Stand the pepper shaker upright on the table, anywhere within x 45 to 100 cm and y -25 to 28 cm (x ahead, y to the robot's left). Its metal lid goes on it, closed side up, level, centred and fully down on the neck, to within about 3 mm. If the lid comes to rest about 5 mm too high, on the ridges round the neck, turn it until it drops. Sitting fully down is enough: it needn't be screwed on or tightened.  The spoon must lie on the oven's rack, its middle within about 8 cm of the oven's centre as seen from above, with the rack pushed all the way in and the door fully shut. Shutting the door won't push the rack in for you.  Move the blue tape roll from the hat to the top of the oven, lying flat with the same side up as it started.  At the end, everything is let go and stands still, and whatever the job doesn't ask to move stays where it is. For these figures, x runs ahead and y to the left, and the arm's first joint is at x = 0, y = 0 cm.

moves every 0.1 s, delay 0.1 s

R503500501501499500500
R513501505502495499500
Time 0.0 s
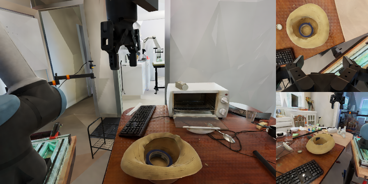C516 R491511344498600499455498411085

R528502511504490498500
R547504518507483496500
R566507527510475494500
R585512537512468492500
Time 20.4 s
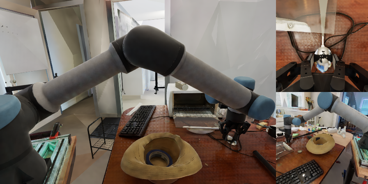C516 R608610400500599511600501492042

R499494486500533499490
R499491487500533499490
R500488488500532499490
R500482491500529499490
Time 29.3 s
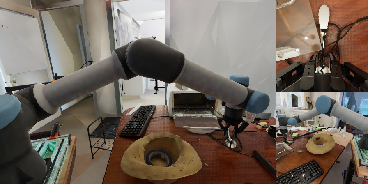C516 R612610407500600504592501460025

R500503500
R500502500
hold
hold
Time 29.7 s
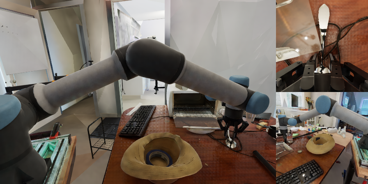C516 R612611407501600504592501460025

hold
R500501500500500499475
R500501500500500500475
R499500500500500500475
R499500500500500500476
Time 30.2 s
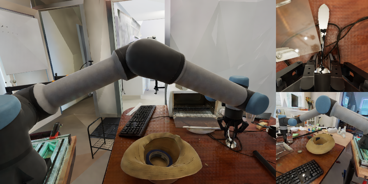C516 R612611407501600504592500460018

R499500500500500500488
R499500500500500500488
R499499500500500500488
hold
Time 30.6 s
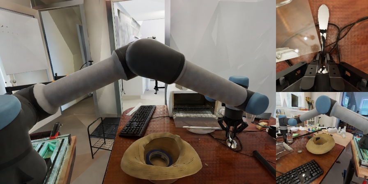C516 R612611407501600504592500460012

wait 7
R499495500500502501490
R499490500500505501490
R500489499500511501490
R501488499500517500490
R502488500500522500490
R503488500500526499490
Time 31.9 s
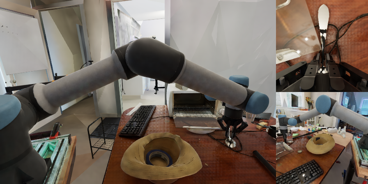C516 R612611407501600504589501455012

R503487500500528499490
R503487500499529499490
R503485500500529500490
R503484500500529500490
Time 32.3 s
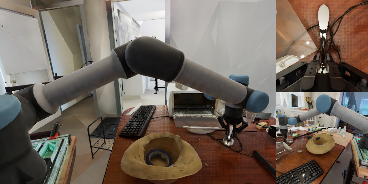C516 R612609407502600503575501434012

R503485500500522500490
R503487500500515499490
R503489501500508499490
R503490501500504499490
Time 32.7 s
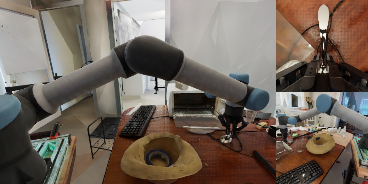C516 R612608407502600503562501422012

R502491501
R502492501
R502492501
R502494501
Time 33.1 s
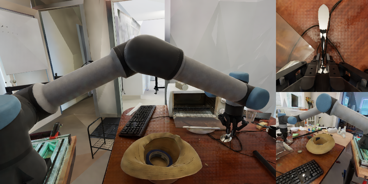C516 R613606407502600502559501419012

R501496500
hold
hold
hold
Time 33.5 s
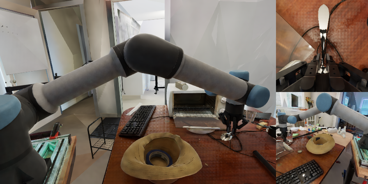C516 R613605407503600502559500419012

R500502500
R500502500
R500502500
R499503500
R499503500
R499503500
R496498500500503500490
R488487502502509500490
R475472504505518500490
R461455505507526500490
